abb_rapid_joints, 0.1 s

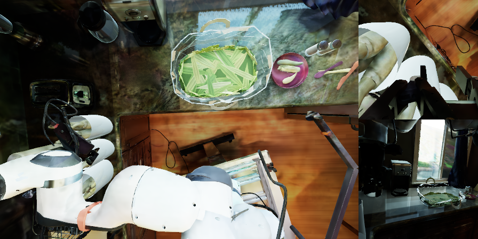R joints 3 45 63 -83 -41 105 -56, 470 518 441, 1 3 -100, -82 -57 -2, 43. Camera 490 51 1066, -4 9 -100, -31 -95 -7
MoveAbsJ [3.3,44.8,63.1,-83.4,-40.9,105.2,-55.6], vmax, fine, tool0;
g_MoveTo 43.3;

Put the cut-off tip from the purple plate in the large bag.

MoveAbsJ [-8.0,38.8,68.7,-95.6,-39.2,108.8,-54.5], vmax, fine, tool0;
g_MoveTo 51.5;
